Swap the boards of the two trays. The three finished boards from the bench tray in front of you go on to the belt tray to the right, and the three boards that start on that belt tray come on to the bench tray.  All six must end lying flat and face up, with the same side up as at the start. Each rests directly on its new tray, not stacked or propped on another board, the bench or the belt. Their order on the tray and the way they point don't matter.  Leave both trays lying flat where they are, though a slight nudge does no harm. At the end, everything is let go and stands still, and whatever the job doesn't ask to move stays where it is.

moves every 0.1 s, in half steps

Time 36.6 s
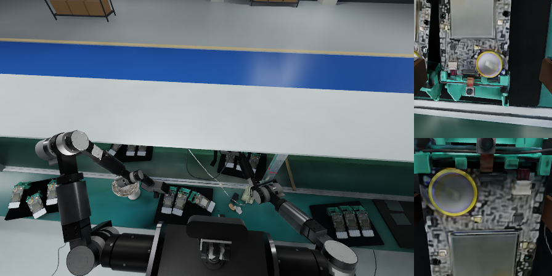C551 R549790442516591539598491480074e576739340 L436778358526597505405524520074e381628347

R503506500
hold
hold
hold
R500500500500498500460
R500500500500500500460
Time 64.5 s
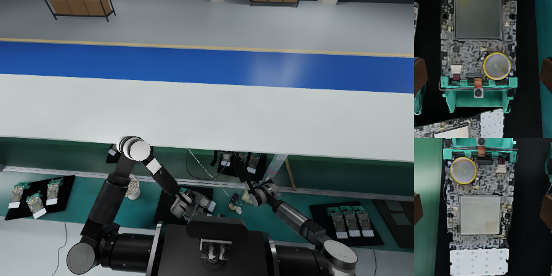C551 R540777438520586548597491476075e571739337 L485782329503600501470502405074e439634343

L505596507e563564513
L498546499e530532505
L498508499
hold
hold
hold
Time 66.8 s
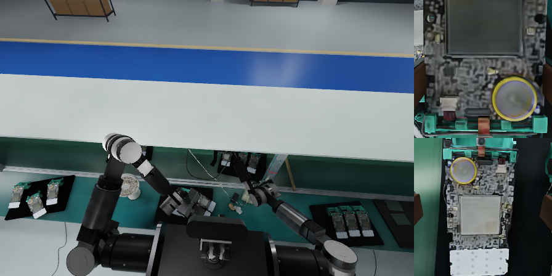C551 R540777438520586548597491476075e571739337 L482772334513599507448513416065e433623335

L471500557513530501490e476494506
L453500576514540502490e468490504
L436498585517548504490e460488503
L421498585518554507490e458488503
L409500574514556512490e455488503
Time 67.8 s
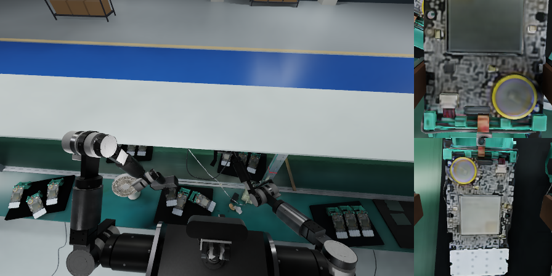C551 R540777438520586548597491476075e571739337 L444773364510598516401511490065e414619337

L486500504e494498500
hold
hold
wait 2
L481538476490512505490e508526528
L445606426471532515490e526576573
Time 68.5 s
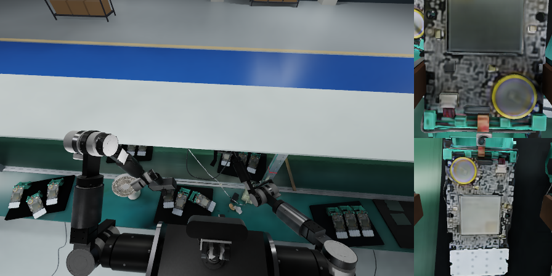C551 R540777438520586548597491476075e571739337 L439780360507599508400507498065e414622340

L437612414467532516490e533586574
L472552457485514508490e515542534
L494510492
hold
hold
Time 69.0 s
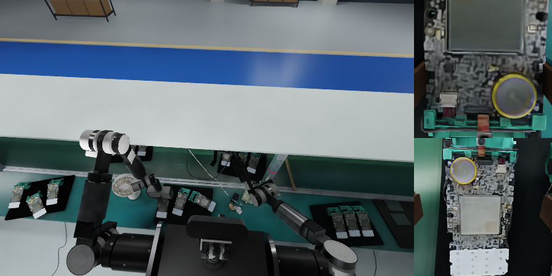C551 R540777438520586548597491476075e571739337 L433790351502600498400502508065e418631349

hold
L500500500500500500514
L500500500500498500509
L500500500500498500505
hold
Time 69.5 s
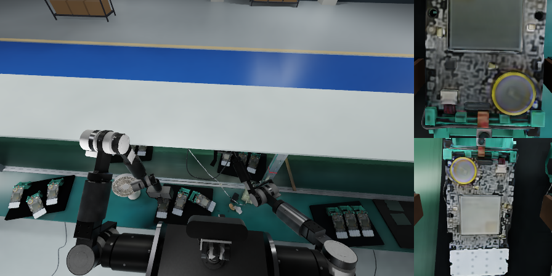C551 R540777438520586548597491476075e571739337 L433790351502600498400502508075e419631348

hold
hold
L500488500e505488488
L497462500499502502500e525462456
L492434503e547440422
L492420509e556434403
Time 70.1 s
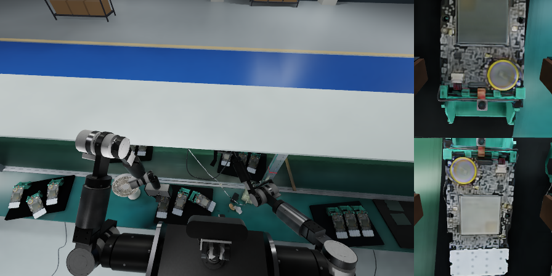C551 R540777438520586548597491476075e571739337 L433780351502600496400502508075e424623338

L496426510503498500500e550446406
L499450507e532468435
L499480504e512488474
L499496502
hold
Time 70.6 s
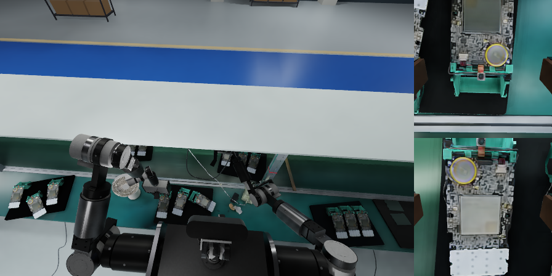C551 R540777438520586548597491476075e571739337 L433771352502600497400502508075e431616326

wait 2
R513498501499502502500e498502499
R551498497490504502500e494508495
R593504488480504501500e492512491
R618518478475508505500e492514491
R615528468476510506500e494514492
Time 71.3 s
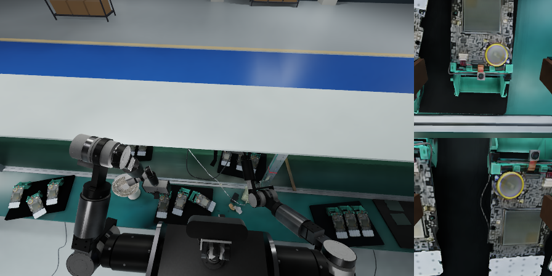C551 R562779434521592533595488472075e570741336 L433771352502600497400502508075e431616326

R575524472483506504500e497512492
R526512488493502502500e498504496
R504502498
hold
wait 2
R505520507e506506500
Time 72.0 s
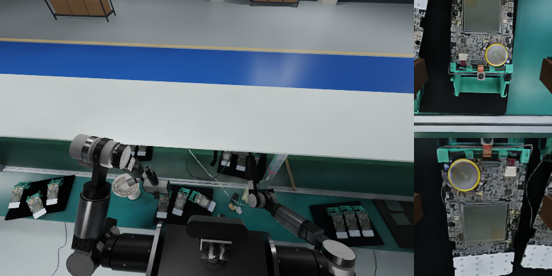C551 R569782432520594528595488472075e570743335 L432771352502600497400502508075e431616326

R517560520e514516499
R520566517500498500500e515518498
R509532505e507510498
R503506500
hold
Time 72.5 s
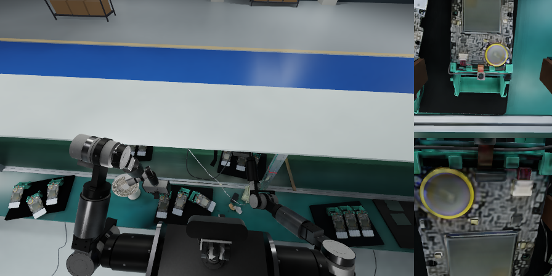C551 R572791435520594528595488473075e572745335 L432771352502600497400502508075e431616326

hold
hold
R500500500500500500460
R500500500500500500460
R500500500500500500460e520506507
R500500500500500500460e519506506
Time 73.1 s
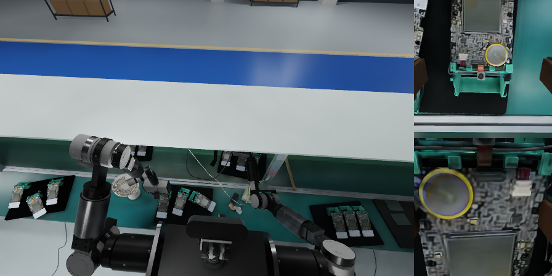C551 R572791435520594528595488473065e574746335 L432771352502600497400502508074e431616326

R502500501500500500460
hold
hold
hold
hold
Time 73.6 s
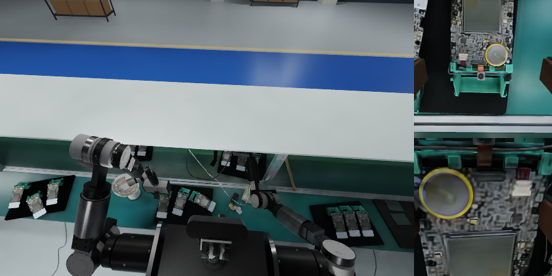C551 R572791435519594528596488473065e574746335 L432771352502600497400502508074e431616326

hold
hold
hold
R500492500501498498490e501504498
R496468502507490495490e508510497
R489438501512478492490e517520493
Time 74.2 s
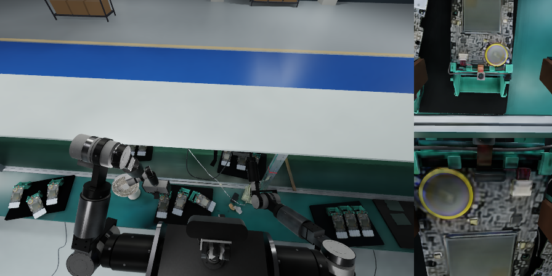C551 R571785435520593532597487478065e576748335 L432771352502600497400502508074e431616326

R477414490516466488490e522528490
R457402473519456485490e527534487
R437404450521446482490e533538486
R420414425520438477490e537540482
R411432398517434475490e539536483
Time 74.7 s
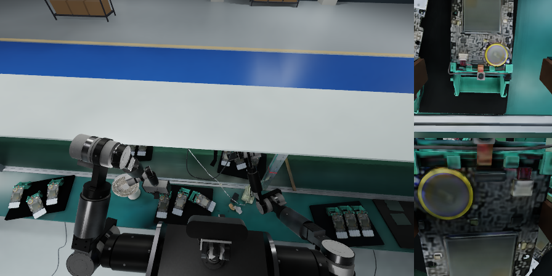C551 R554761420512582556592470524065e584757331 L432771352502600497400502508074e431616326

R413452381515432473490e539536483
R425474373512434474490e537534482
R441490379510442477490e533528484
R461500405507458482490e526520488
R481504443505476488490e517512493
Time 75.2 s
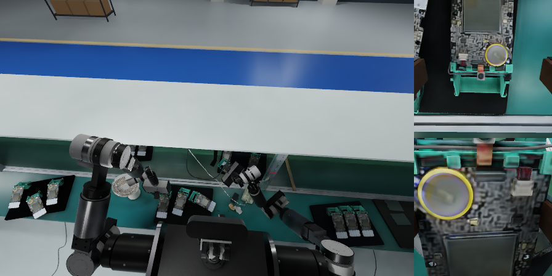C551 R537756390496575566561450561065e592763328 L432771352502600497400502508074e431616326

R493502481501490496490e505504497
hold
hold
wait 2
R501490493499498502490e499492507
R504462477492496503490e498470527
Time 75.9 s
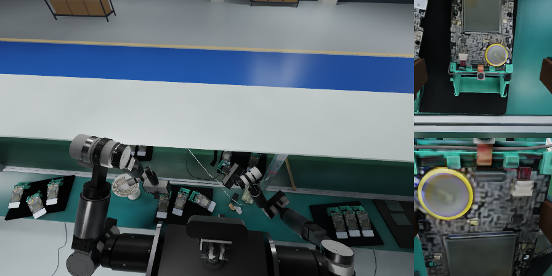C551 R537754387494577564559451564065e592762329 L432771352502600497400502508074e431616326

R510430455485492505490e493442550
R516410439483486507490e493426557
R521408433485484502490e492422554
R523422440491484498490e492428546
R516450463497490497490e496454526
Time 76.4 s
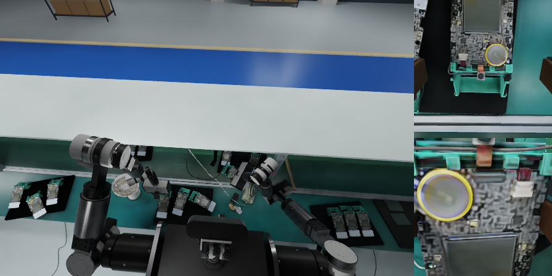C551 R542734371485584551550461578065e591745341 L432771352502600497400502508074e431616326

R506480490e499482510
R500494500
hold
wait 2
R483504483500492500490e494502498
R445514439497470497490e480500493
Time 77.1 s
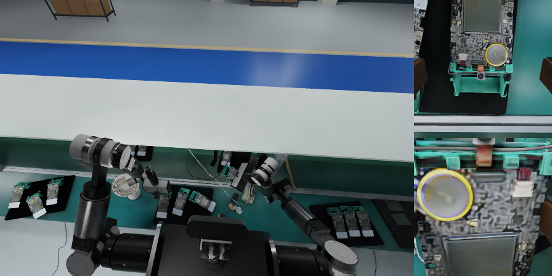C551 R539733366482585550544462581065e589743342 L432771352502600497400502508074e431616326

R413526393492450491490e467496490
R412534367491442486490e458492487
R433532373492446488490e464494487
R464520416497466492490e475496492
R488508468498488496490e490498496
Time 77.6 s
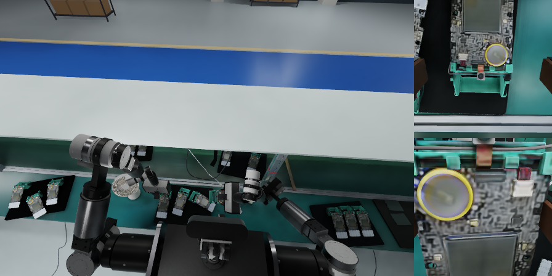C551 R522740338473590534503465594065e581742340 L432771352502600497400502508074e431616326

R498500493
R500500500
hold
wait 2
R490508499499502502490e500504497
R460530494493506505490e499512492
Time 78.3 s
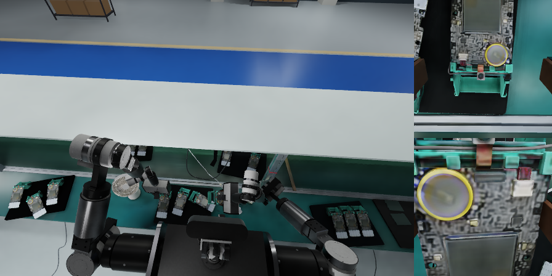C551 R519742338472590533504467594065e581743339 L432771352502600497400502508074e431616326

R427560489486510504490e496520486
R404590485483512504490e496526480
R395616477482516505490e496532478
R402636473482520503490e497532476
R415642473483520501490e496528478
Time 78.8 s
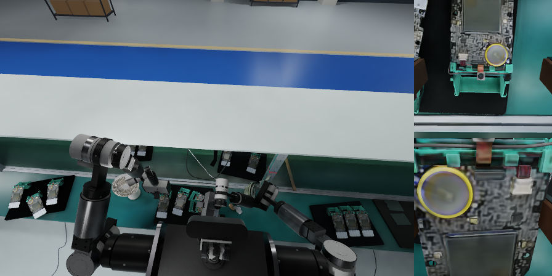C551 R492771332471593523521483596065e580749334 L432771352502600497400502508074e431616326

R433632473487518502490e497526479
R456606477492514501490e499520483
R476564487496508499490e498510490
R493524496e500504497
R500504497
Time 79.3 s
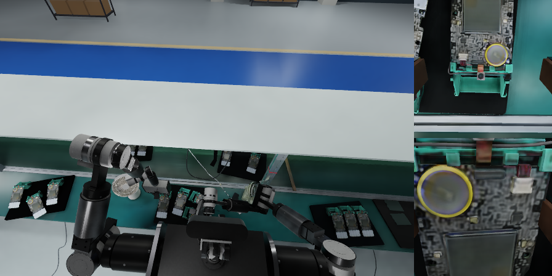C551 R483790329473594520529488595065e579753330 L432771352502600497400502508074e431616326

hold
hold
hold
R500500500500500500514
R500500500500500500510
R500500500500500500506
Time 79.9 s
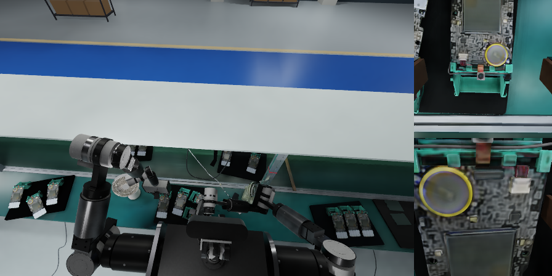C551 R483790329473594520530488595076e579753331 L432771352502600497400502508074e431616326

hold
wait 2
R507470495e498490506
R523416483e488470516
R526410483e487468518
R511458494e493486508
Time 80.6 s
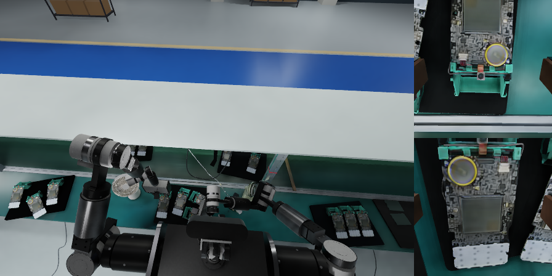C551 R488777326473594520530488595076e577749333 L432771352502600497400502508074e431616326

R500492500
hold
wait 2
R499502510502502504500e507512495
R498506533507506514500e524542481
R506514561511510520500e542572465
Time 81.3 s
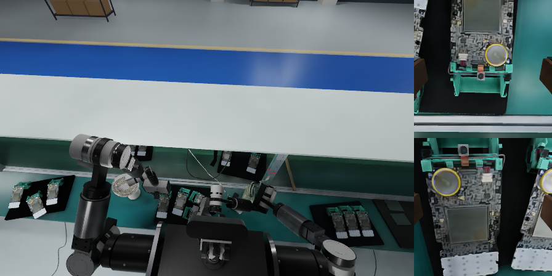C551 R487777332466591525534487593076e581754330 L432771352502600497400502508074e431616326

R521522579516516522500e555586449
R537524583518518519500e556586442
R546524569516516512500e547570443
R537518543509512505500e529544461
R515508513e510516485
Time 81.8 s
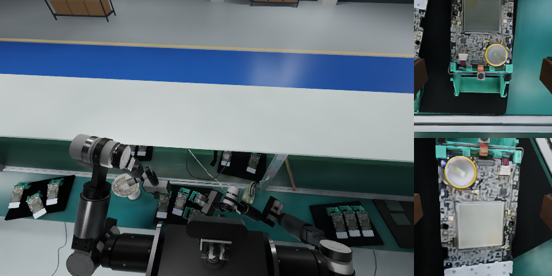C551 R496782349460582542547480586076e592772318 L432771352502600497400502508074e431616326

hold
hold
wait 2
R489518509e501504496
R471554528e504510490
R472560526e505510488
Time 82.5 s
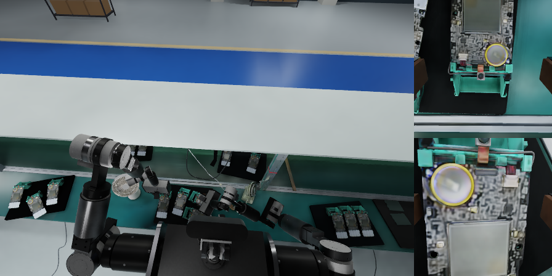C551 R492789352460582542548480586076e592773317 L432771352502600497400502508074e431616326

R489530509e504504495
R499506502
hold
hold
hold
R500500500500498500460
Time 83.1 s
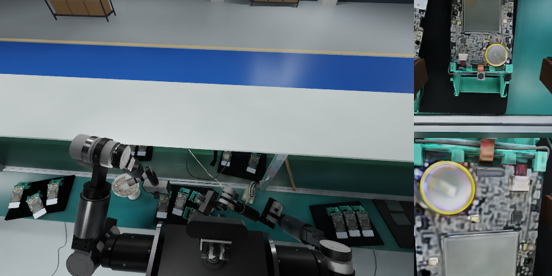C551 R491791353460582541547480586070e592773316 L432771352502600497400502508074e431616326

R500500500500498500460
R500500500500500500460
R500500500500500500460
R500500500500500500460
hold
R504490501e500496506
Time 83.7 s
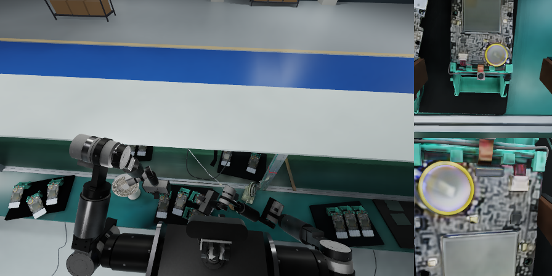C551 R491791353460582541547480586064e592772317 L432771352502600497400502508074e431616326

R513464503496498499490e496486517
R526430504491496498490e491472532
R540400500491494498490e487458545
R549380492491488498490e484446552
R558370482493484496490e481438555
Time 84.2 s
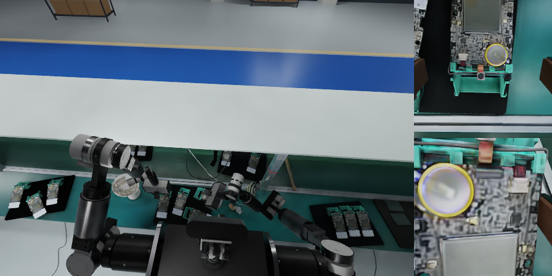C551 R502767351460587531540486591064e590763327 L432771352502600497400502508074e431616326

R568368474497480495490e480432554
R572374470501476493490e479430551
R573392468504478493490e482432545
R567414471507480492490e487442536
R554438478507484492490e489454525
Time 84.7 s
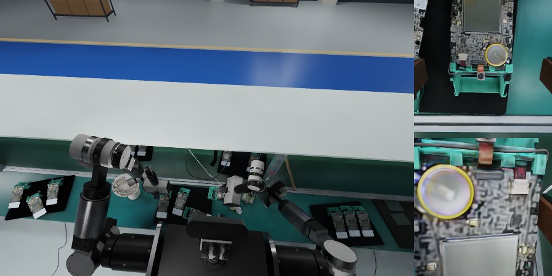C551 R522738342462590524519482597064e585746339 L432771352502600497400502508074e431616326

R532464488504490495490e492472515
R510486498e499492504
hold
hold
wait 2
R505498515503506500490e504500501
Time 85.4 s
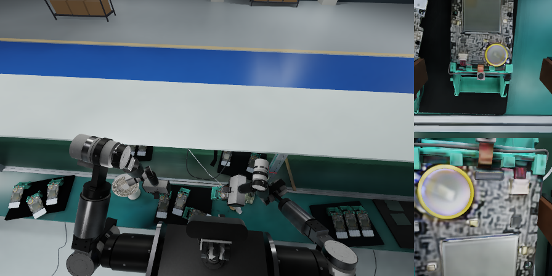C551 R525735342463590525517481597064e585743341 L432771352502600497400502508074e431616326

R521494552508520499490e513500506
R542488592514536499490e523498510
R560482611517544499490e529496512
R573478608517546499490e531494513
R570480587514540496490e525494511
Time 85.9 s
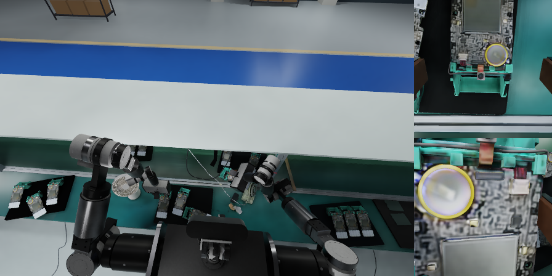C551 R539731368478585548550467581064e591742343 L432771352502600497400502508074e431616326

R546488551508524497490e516496506
R518496519503508500490e507500501
R503500503
hold
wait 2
R499510510502504501490e504510495
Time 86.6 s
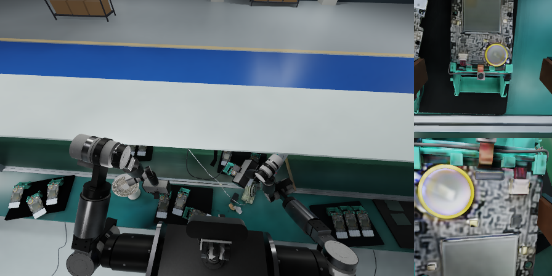C551 R543730373482584552555465576064e593743343 L432771352502600497400502508074e431616326

R493534536509516502490e513534485
R490562560516526503490e523558470
R493580568521528503490e531572458
R497582561524526500490e532572454
R499570544523518498490e527560457
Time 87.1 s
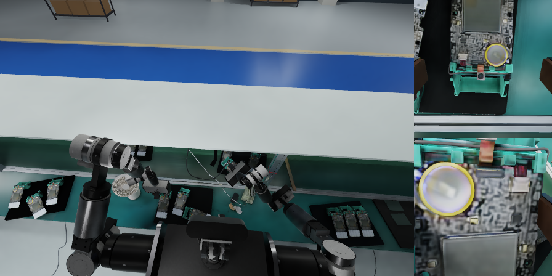C551 R541747389494571570571454553064e599757335 L432771352502600497400502508074e431616326

R499544523514508499490e519538472
R500518506e506514490
R502504501
hold
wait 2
R501500508499504502490e494498500
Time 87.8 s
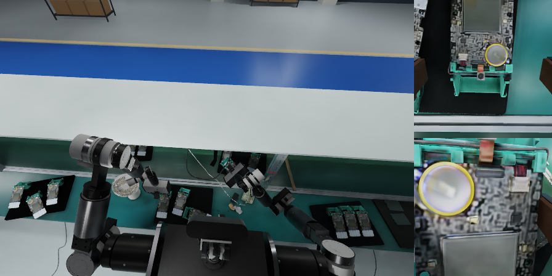C551 R541751391496568573572452549064e600761332 L432771352502600497400502508074e431616326

R507498535499516507490e486496501
R514498566500532516490e474494499
R524504588497542521490e463492500
R535514602496550523490e456488499
R547530607494556522490e449484498
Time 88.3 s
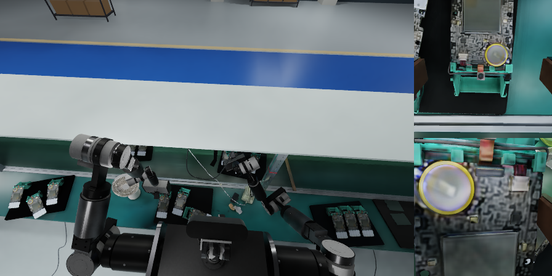C551 R549753414512570570593467518064e591759331 L432771352502600497400502508074e431616326

R554548600493558520490e444482497
R555566586491558519490e443480495
R553582567491554516490e444480494
R543594545491546511490e448480492
R530598526489538506490e453478493
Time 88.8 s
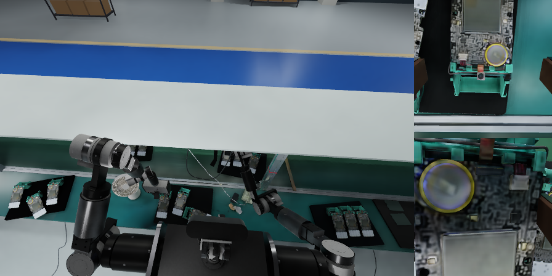C551 R563774434534578553593480471064e577754330 L432771352502600497400502508074e431616326

R518592513488530505490e457478494
R509580502490522502490e464482495
R501560496493516502490e476488495
R498536493496508502490e487494497
R500512497e497500497
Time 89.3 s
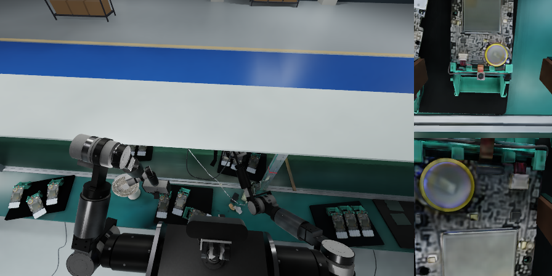C551 R565790434540582542588479458064e570750329 L432771352502600497400502508074e431616326

R500502500
hold
hold
hold
R500498500500500500514
R500498500500500500511
